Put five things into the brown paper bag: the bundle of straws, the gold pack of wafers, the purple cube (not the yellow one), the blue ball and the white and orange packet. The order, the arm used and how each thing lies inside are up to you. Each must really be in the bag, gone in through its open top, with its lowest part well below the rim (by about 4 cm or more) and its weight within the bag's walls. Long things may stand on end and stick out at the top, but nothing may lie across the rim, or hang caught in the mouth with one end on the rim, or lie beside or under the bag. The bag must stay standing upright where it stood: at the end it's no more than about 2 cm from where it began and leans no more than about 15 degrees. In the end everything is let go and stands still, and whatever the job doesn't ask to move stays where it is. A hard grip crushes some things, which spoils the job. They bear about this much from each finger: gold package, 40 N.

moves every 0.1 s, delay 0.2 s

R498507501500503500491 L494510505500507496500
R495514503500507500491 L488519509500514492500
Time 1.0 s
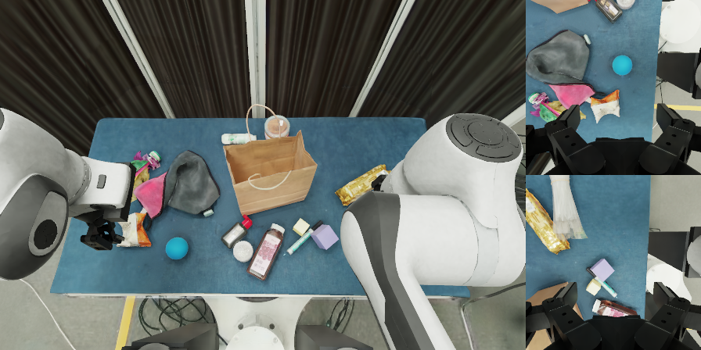C567 R555653283501600496497496400085e549564167 L428649288501600500500500400085e424565170

R492523504500511500492 L482528513499520488500
R489532505500514500500 L481537515497523486500
R487537505500515501500 L484541516495524485500
R488538504499516501500 L487541517494524486500
R489537504499517501500 L489538518493524486500
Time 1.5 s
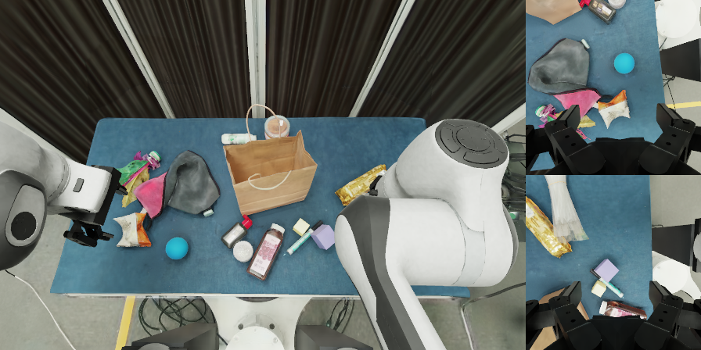C567 R552659284501600499484499401076e549563170 L420657291514599498475502403085e421562178

R491535504499517501500 L488533520493524487500
R491534505499517501500 L487531522492525487500
R492534504499517501500 L486531521491525487500
R492534504499517501500 L486531519489525488500
R492534504499517501500 L485531518489525489500
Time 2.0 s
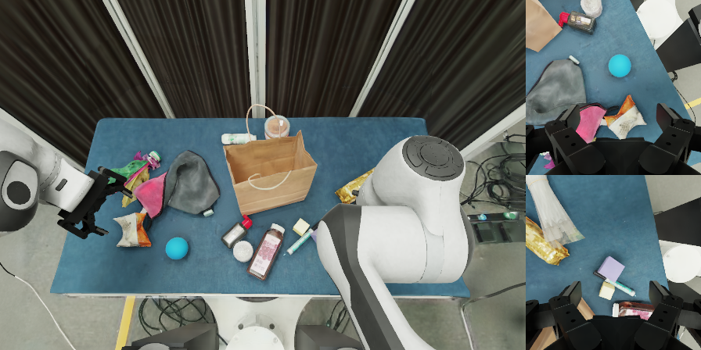C567 R549668286500600499467499406076e548561175 L415667295526596487450502414085e417558195

R492534504500517501500 L485531518488525489500
R492534504500517501500 L485531518487525489500
R492534503499517501500 L484532518487525490500
R492534503499517501500 L483533519486525491500
R492534503499517501500 L483534519486525491500
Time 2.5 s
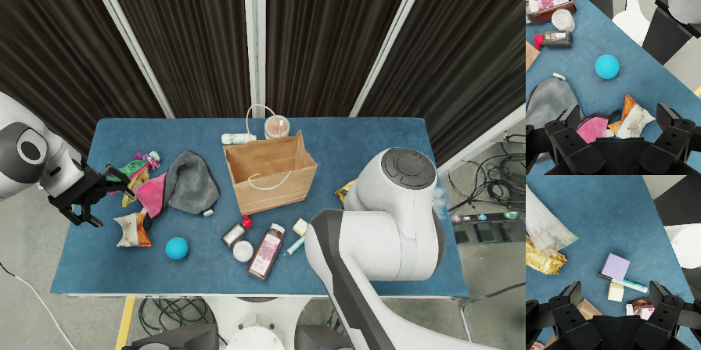C567 R545679288500600500447500415076e546559184 L408678299530589465423501436085e419560223

R492535503499517500500 L483534519485524491500
R492535502499517500500 L483534518486523492500
R493534502499515501500 L484532516487521493500
R494530501499513501500 L486527514488518494500
R496526501499511501500 L487523510490515496500
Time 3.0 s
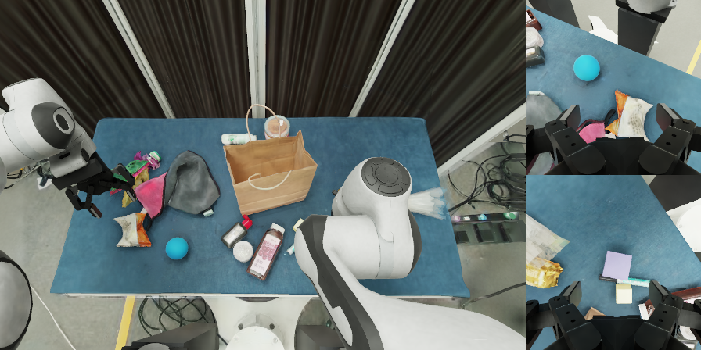C567 R543688290501600501433501426076e545558192 L404687304524581446409500458085e423567245

R497522500499509501500 L486518507491512497500
R498519500499507501500 L487514504493510498500
R498517499499506501500 L488511503493509498500
R498516499499506501500 L489509502494508498500
R498515499500506501500 L490509502494508498500
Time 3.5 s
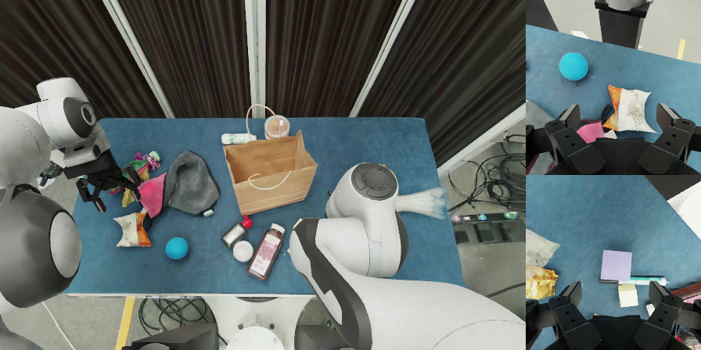C567 R541694290501600501426501433076e545557200 L401694307519575437404500471085e424576257

R498515499500506501500 L490511502494508498500
R499514498499505501500 L490510501494507499500
R499512497499504501500 L491508501495506499500
R500510497 L492506500496504499500
R500509498 L493504500497503499500
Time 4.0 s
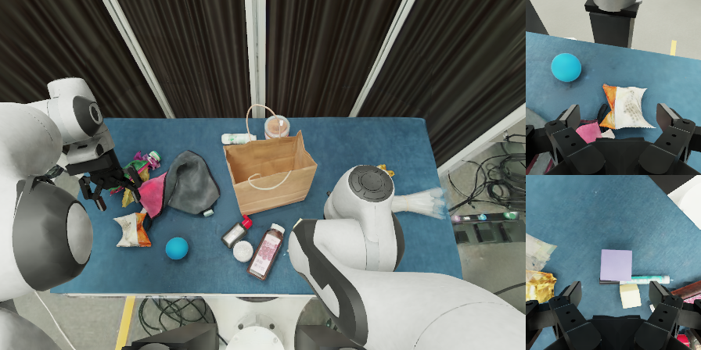C567 R541696291501600501423501436076e545557202 L400697308515573433403500477085e425579261

R499508498 L494502499497503499500
R499508497 L494501499497503499500
R499507497 L495502500497502499500
R500505498 L497503500
R500503499 L498503500
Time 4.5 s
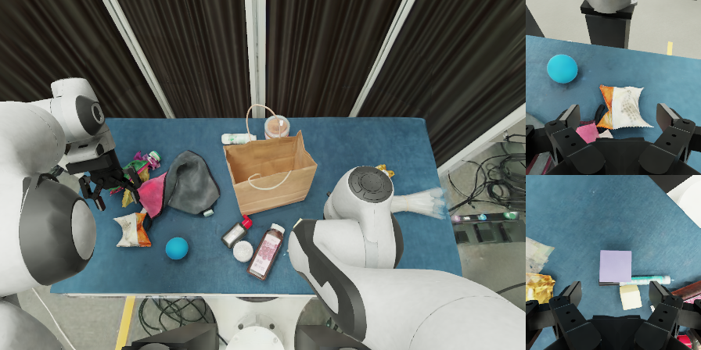C567 R541698290500600500422500437076e545557204 L399697308514571431402500480085e424580262

hold
hold
L501498500
L501498500
L501498500
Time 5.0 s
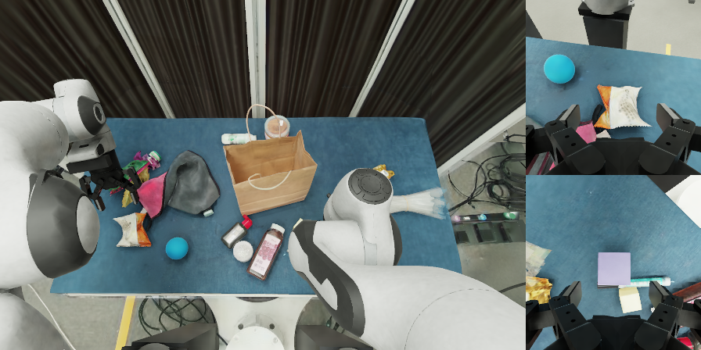C567 R541699290500600500422500438076e545557205 L398698308514570430402500480085e424582264

L501498499
L501498499
L501498499
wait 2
L500511497501499500500
L499523494501498500500
L500536489
L501548484501497500500
L502549483501496500500
L504544481501496500500
L506536483501496499500
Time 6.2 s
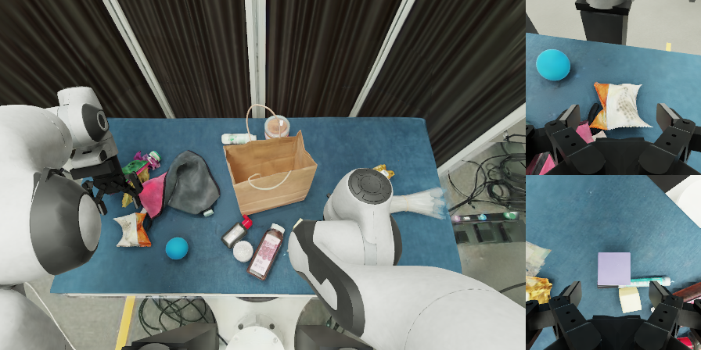C567 R541699290500600500422500438076e545557205 L397706305514570430402499480085e424583265

L508529485502496499500
L509524488502496499500
L508519491503497499500
L508517493503496499500
L507516493503496499500
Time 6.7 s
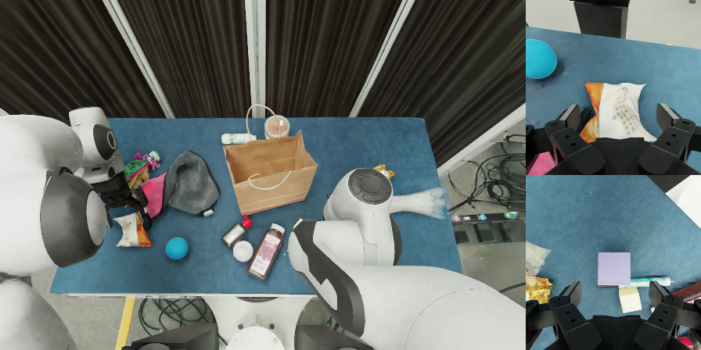C567 R541699290500600500422500438076e545557205 L398715299513569429402498480085e424585267

L507516493503496499500
L507516492502496499500
L507516492502496499500
L507515493502496499500
L506514496503496499500
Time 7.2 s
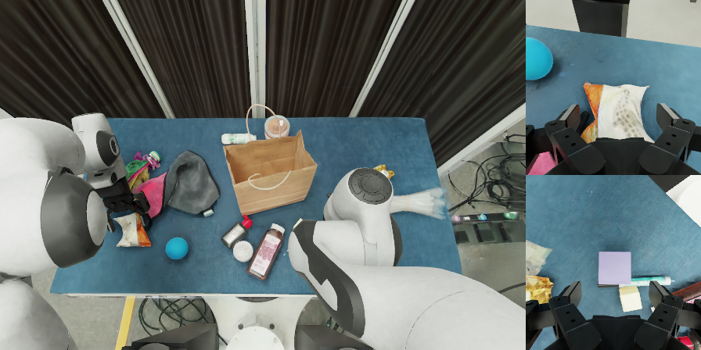C567 R541698290500600500422500438076e545557205 L399718296513569429402498480085e424585267

L506512497503497499500e495500500
L506511499503497499500
L505509499502497499500
L503508498502496500500
L502508498502497500500
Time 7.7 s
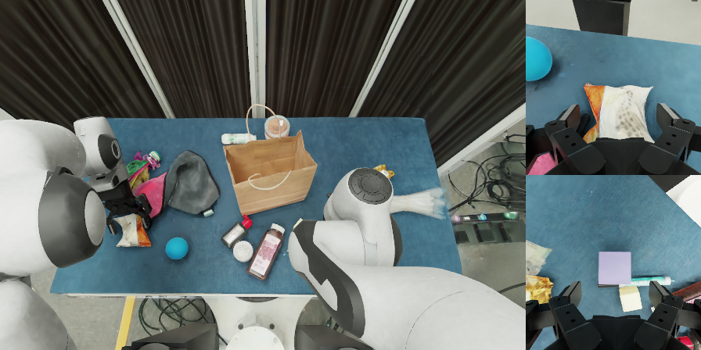C567 R541698290500600500422500438076e545557205 L400719296514569429402499480085e423585267

L503507498502497500500
L504505499501497500500
L504502500
L502500501
hold
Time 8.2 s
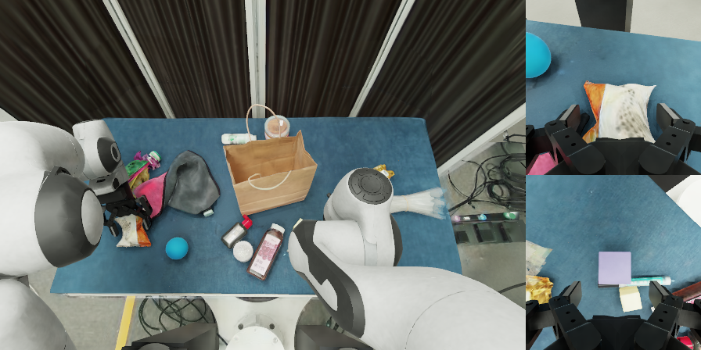C567 R541698290500600500422500438076e545557205 L400721295516570431403500478085e423586267

hold
hold
L500499501500500500460
L500499501500500500460
L500499501500500500460
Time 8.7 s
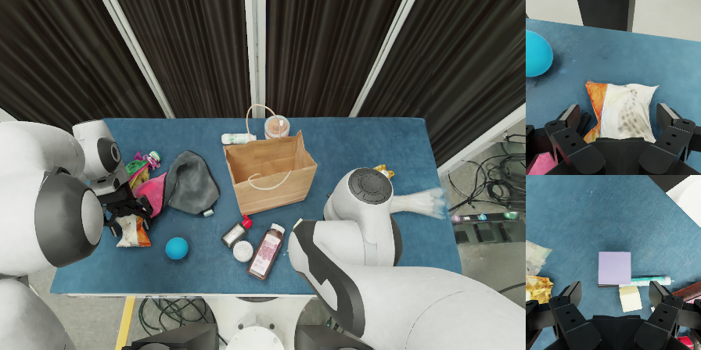C567 R541698290500600500422500438076e545557205 L400721295516570431403500477084e423586267

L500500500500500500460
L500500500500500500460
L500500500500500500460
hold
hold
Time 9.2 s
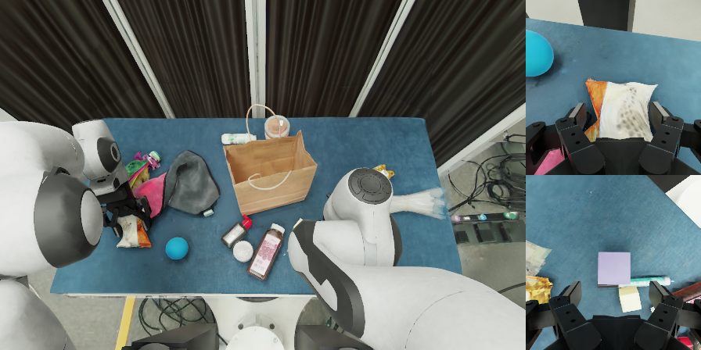C567 R541698290500600500422500438076e545557205 L400720296516571431403500476070e423583265

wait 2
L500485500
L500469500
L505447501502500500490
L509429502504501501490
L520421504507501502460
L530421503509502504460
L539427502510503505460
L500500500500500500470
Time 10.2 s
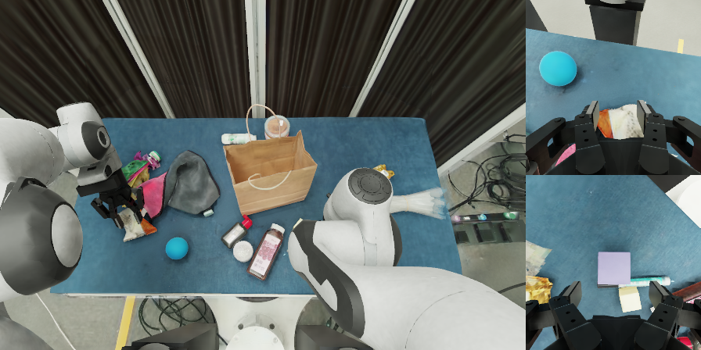C567 R541698290500600500422500438076e545557205 L405701301519575437404502474029e423576257

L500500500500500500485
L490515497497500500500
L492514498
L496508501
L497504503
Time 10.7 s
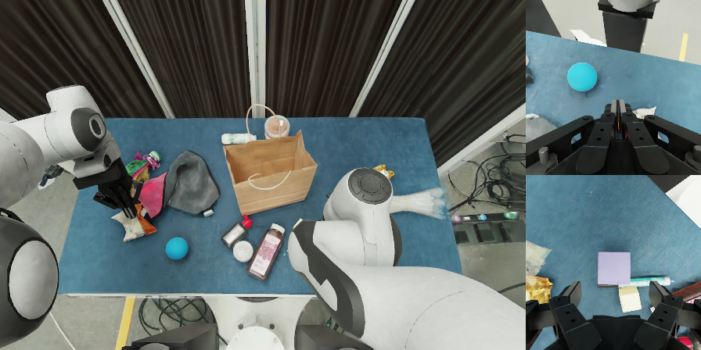C567 R541698290500600500422500438076e545557205 L409694301518578440404501473001e424570249

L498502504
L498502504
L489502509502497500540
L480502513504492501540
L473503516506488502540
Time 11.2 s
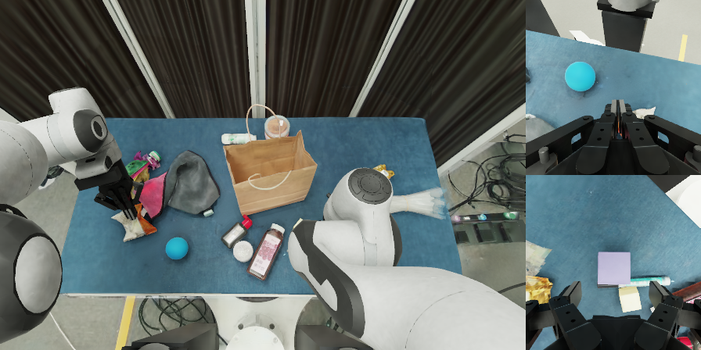C567 R541698290500600500422500438076e545557205 L409695302519578440404501472001e424570250

L473504515506487503540
L476504512505487503540
L486503508503491503540
L492506506502492503534
L495508505501493503522
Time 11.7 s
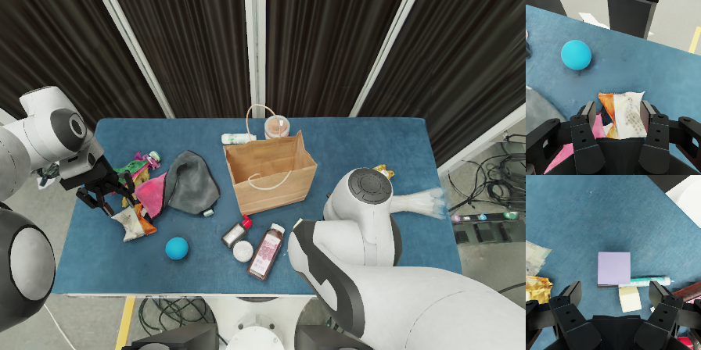C567 R541698290500600500422500438076e545557205 L400696307524583450409502460063e422571250

L496509505501493503510
L495510503501493503500
L494510502501493503500
L494510501501493503500
L495509501501493502500
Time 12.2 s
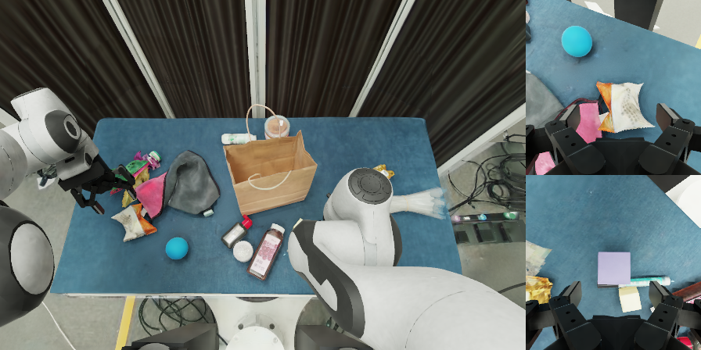C567 R541698290500600500422500438076e545557205 L398698309525585454411501454085e421571251

L497506499500494502500
L499504497499496501500
L500503497499497501500
L501502497499497501500
L501502497
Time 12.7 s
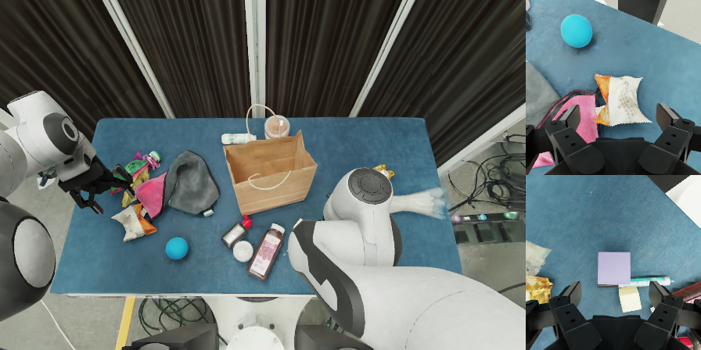C567 R541698290500600500422500438076e545557205 L396700310526586456413501450085e421572252

L501502497
L501502497
L501502497
L501501498
hold
hold
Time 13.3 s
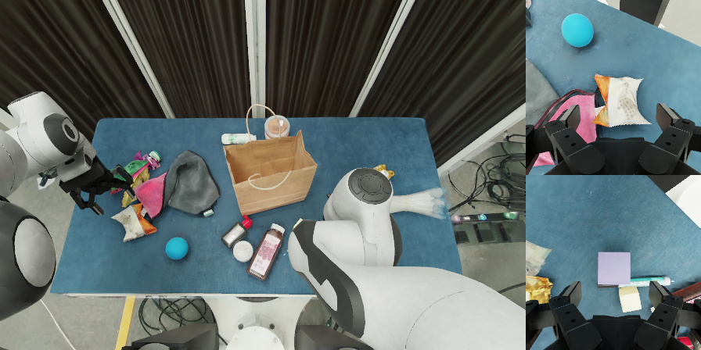C567 R541698290500600500422500438076e545557205 L396700309526586455414500448085e420572252

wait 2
L500514497505499502500
L500529495509498505500
L501528492508498505500
L506529487505499503500
L509525488504500502500
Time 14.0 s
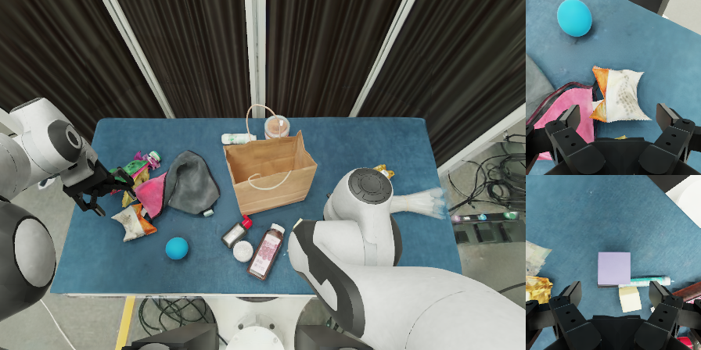C567 R541698290500600500422500438076e545557205 L395708309523590462416499446085e421572252

L509524491503500501500
L508522492503501501500
L505518494
L504516496
L503513497
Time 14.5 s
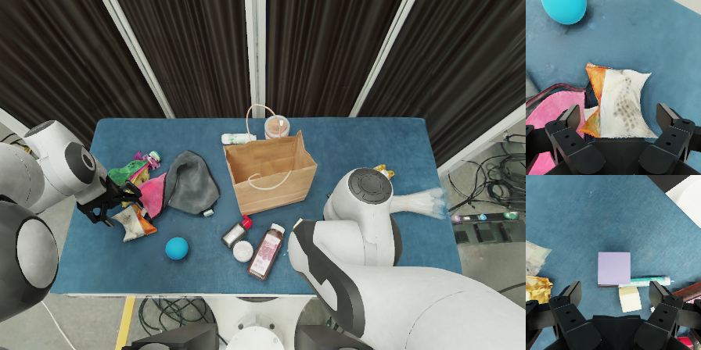C567 R541698290500600500422500438076e545557205 L397716305523591466417499444085e421572253

L503512498501503499500
L503512498501503499500
L503512498501504499500
L503512497500504499500
L503511497500504499500
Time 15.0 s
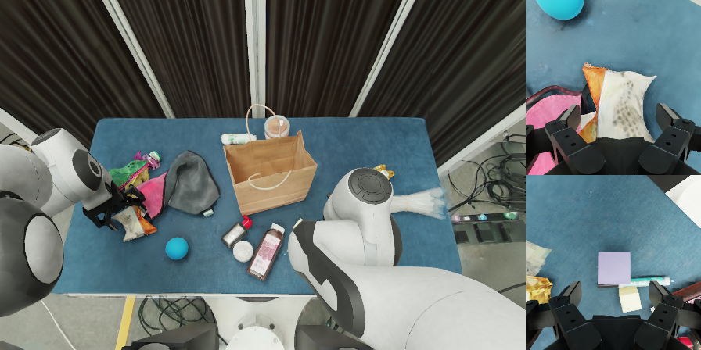C567 R541698290500600500422500438076e545557205 L398720304522592466418499443085e421573254

L502509498500504499500
L501507499501504499500
L501505500501504499500
L500504500501504499500
L501503500501504499500
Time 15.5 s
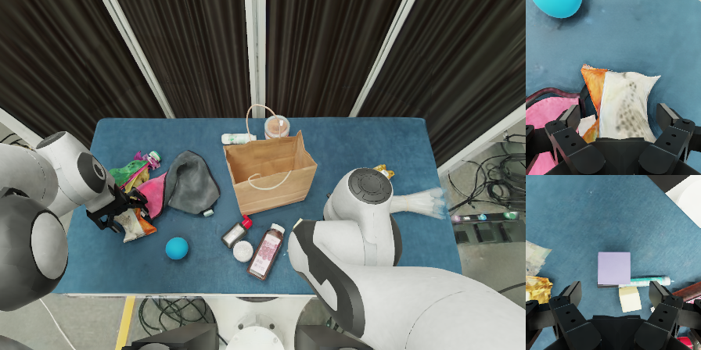C567 R541698290500600500422500438076e545557205 L399722303522591466418499443085e422574255

L501503500501504499500
L501503500
L501503500
L501502500
hold
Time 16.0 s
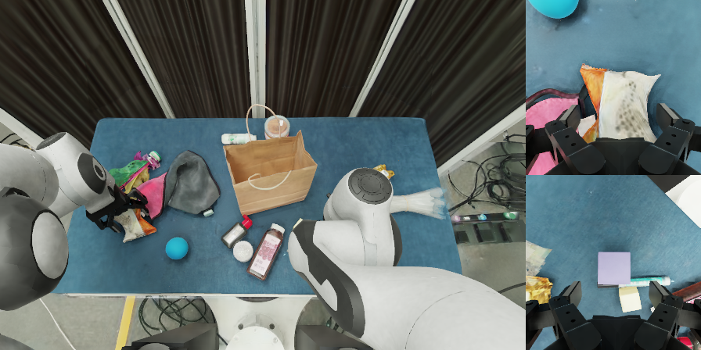C567 R541698290500600500422500438076e545557205 L399722303522592466416500446085e422574256

hold
hold
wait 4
L499500500500499500460
L499500500500499500460
L499500500500499500460
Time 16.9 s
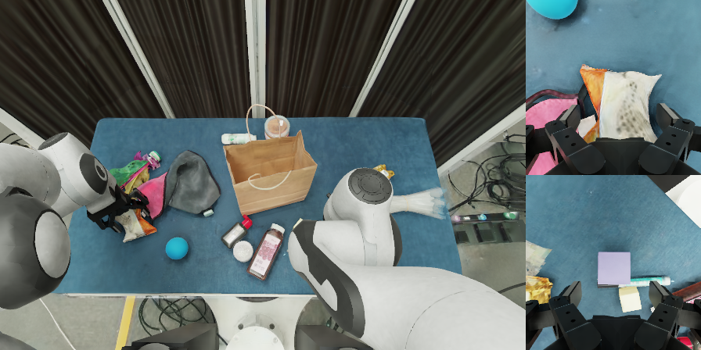C567 R541698290500600500422500438076e545557205 L399723303522592466416500446084e422574256

L497501497499500501460
L497501497499500501460
L497501498499500501460
L497501498
L497501498
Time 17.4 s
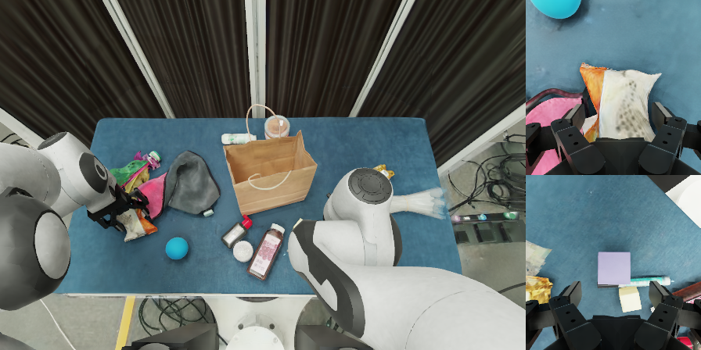C567 R541698290500600500422500438076e545557205 L399722304522592467416501446074e422574256

L498501498
L498501498
L498501498
L498501498
L499501498
L499501498
L499501498
L499501498
L499501498
L499501498
L499501498
L499501498
L499501498
L499501498
L499501498
L500499498
L500496499
L500492498
L500487498
L500480498
L501472499
L503463500
L505455502
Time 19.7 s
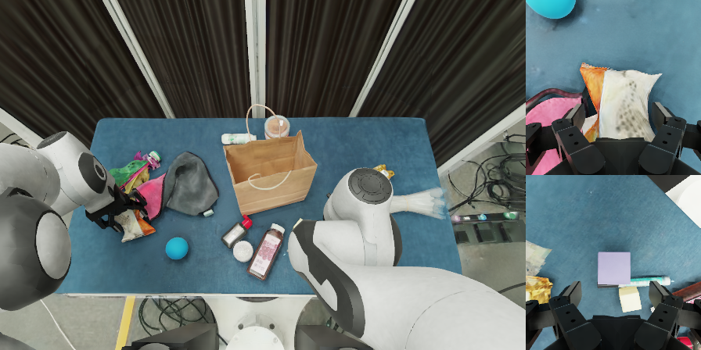C567 R541698290500600500422500438076e545557205 L398721303520592465415499447074e422574255

L508459503
L509466503502499498490
L509474502502499498490
L508481500
L508484499
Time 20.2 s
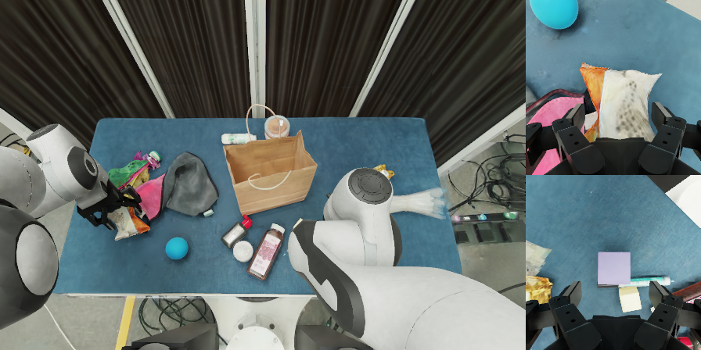C567 R541698290500600500422500438076e545557205 L397714303520592465416498446074e422571250

L508484499
L507485500
L506487501
L504491501
L502496500
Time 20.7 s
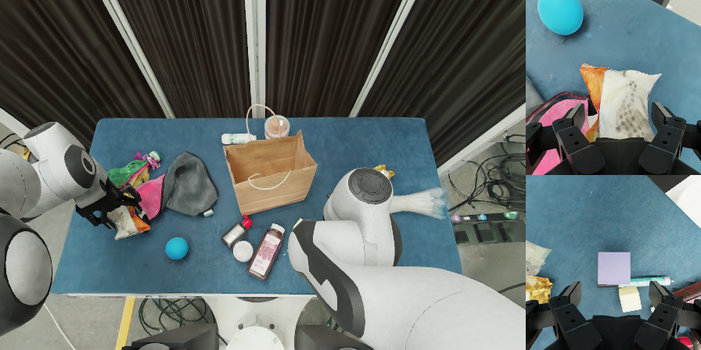C567 R541698290500600500422500438076e545557205 L399711303521592466416499446074e422569248

hold
L499504500
L499505501
L498504502
L498504502
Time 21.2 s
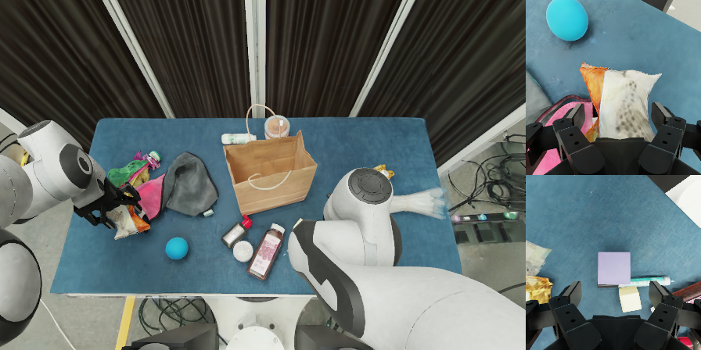C567 R541698290500600500422500438076e545557205 L399709302522592466416500446074e422568246

L498504502
L498504502
L498504502
L498503503
L498502504
L498501504
L498500504
L498499503
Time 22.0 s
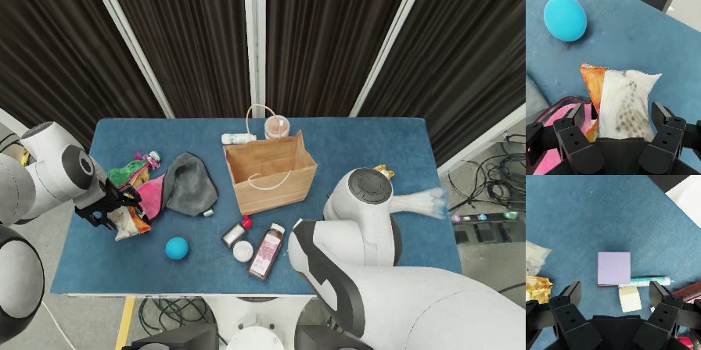C567 R541698290500600500422500438076e545557205 L399710302521592466416500446074e422568247

L499499502
hold
hold
hold
hold
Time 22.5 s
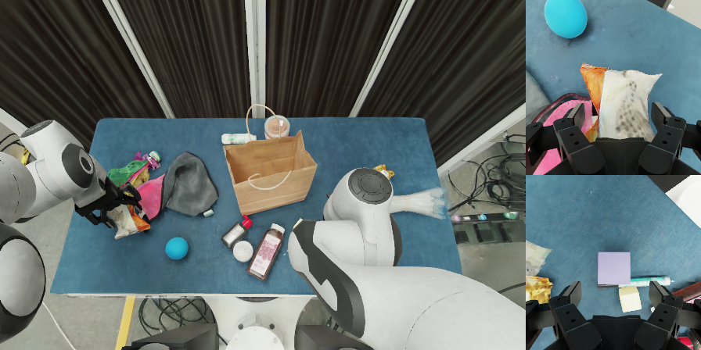C567 R541698290500600500422500438076e545557205 L399710303521592466416500446074e422568245

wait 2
L505485501501501500490
L510470502502502501490
L523452505503503502490
L536436506504504502490
L549428507506505502490
L556427506507506502490
L559432503507506502490
L559439500506506502490
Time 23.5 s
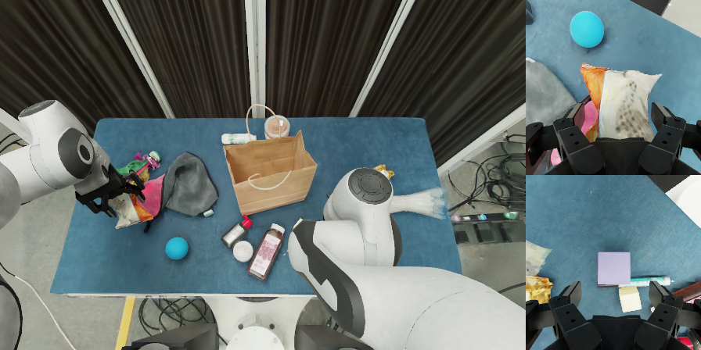C567 R541698290500600500422500438076e545557205 L409692309516594470413499450074e423563235

L558445499506506502490
L558448499506507502490
L558450501506507503490
L558450504506507503490
L558450506506507503490
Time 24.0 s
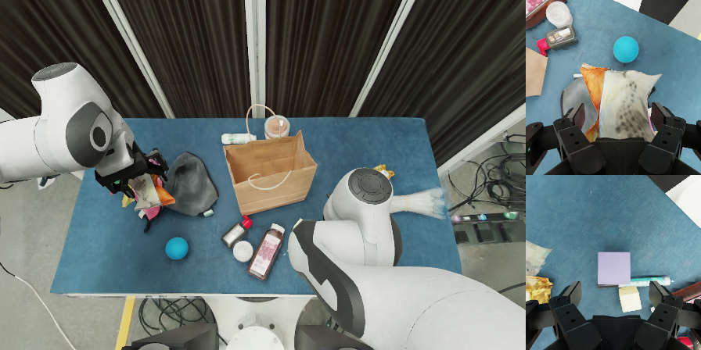C567 R541698290500600500422500438076e545557205 L431672314511597477409500457074e424558220

L558451507506507503490
L558453508506506503490
L559454509506506503490
L553460507505506503490
L546466506504505503490
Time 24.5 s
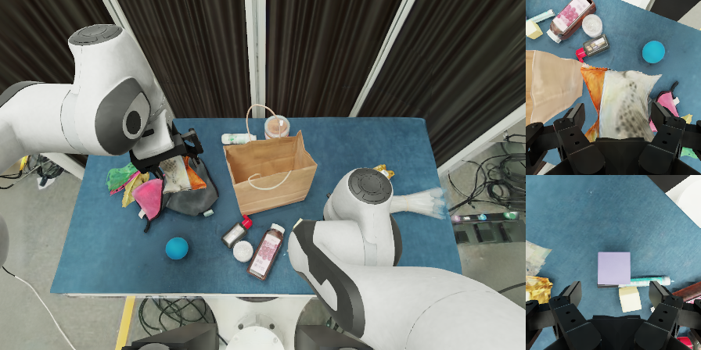C567 R541698290500600500422500438076e545557205 L455655319506599486406501465073e426557215

L541471506504505502490
L527481504502503502490
L527484505501503502490
L531485507501503502490
L538483509502504503490
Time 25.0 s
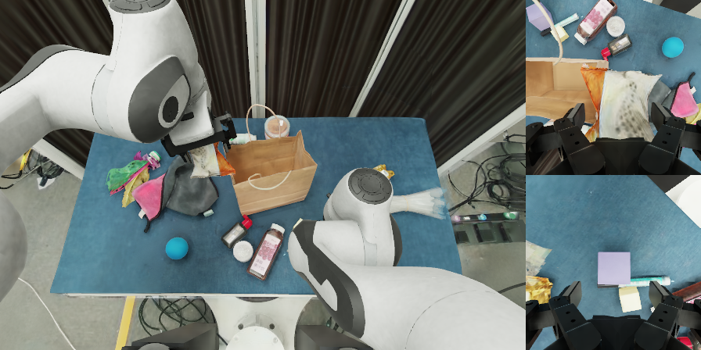C567 R541698290500600500422500438076e545557205 L470644321504600492405502470073e429557215

L532486507502503503490
L535488507502503503490
L537491508502503502490
L538492509502503502490
L532493508501503502490
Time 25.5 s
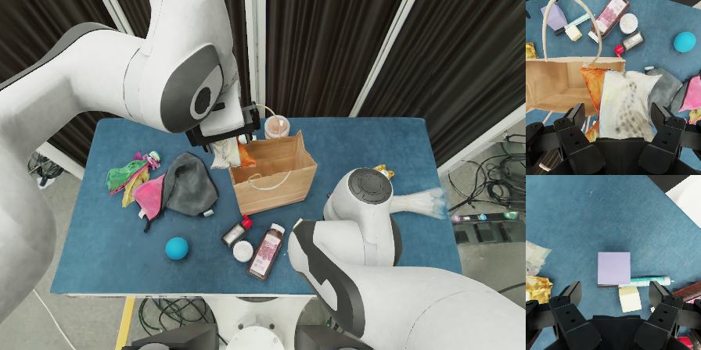C567 R541698290500600500422500438076e545557205 L483640324503600496403501474073e432558219

L526501507501502502490
L519508505501502502490
L515511504
L513511504502501502490
L512509504502501501490
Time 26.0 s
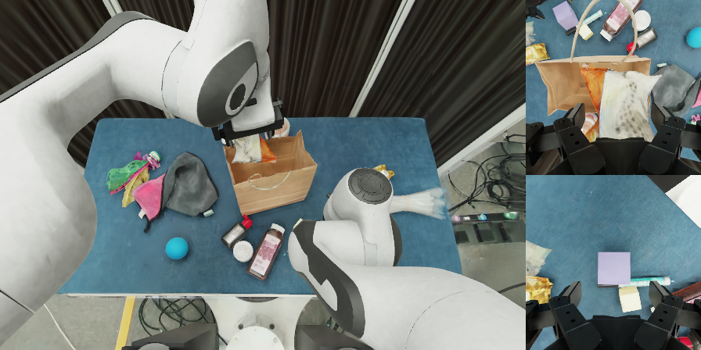C567 R541698290500600500422500438076e545557205 L493641327501600497403501477073e435559223

L511507503502501501490
L510505502
L510504502503501501490
L510504502503501501490
L509504501503501501490
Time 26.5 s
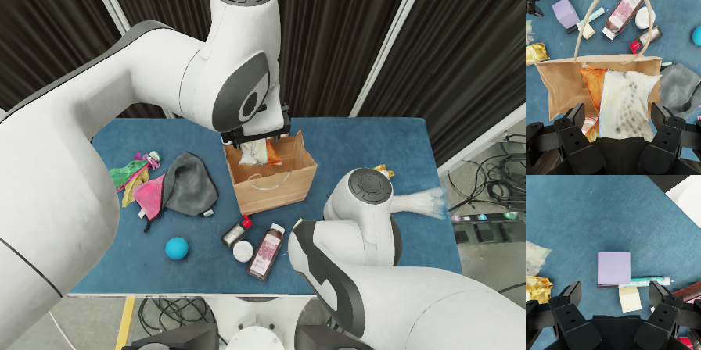C567 R541698290500600500422500438076e545557205 L496645328501600498403500478073e437560226

L507502500
L505501500
L503499500
L503498499
L503498499
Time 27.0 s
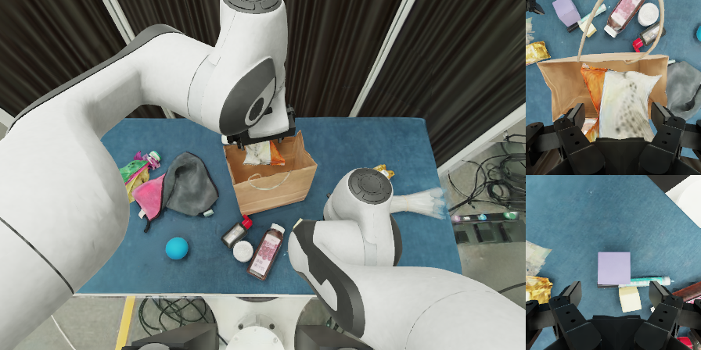C567 R541698290500600500422500438076e545557205 L497646328500600499402500478073e438561226

L503498499
L502498499
hold
hold
L498499500
L498499499
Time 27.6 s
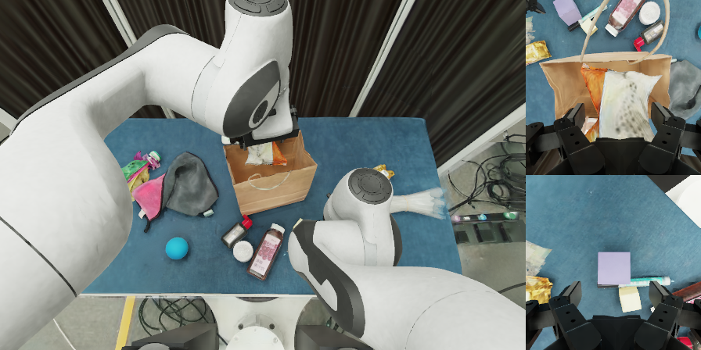C567 R541698290500600500422500438076e545557205 L498646328500600500402500479073e438561226

L499499499
L499499498
L500499498
L500499498
L499499498
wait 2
L499501498
L499501498
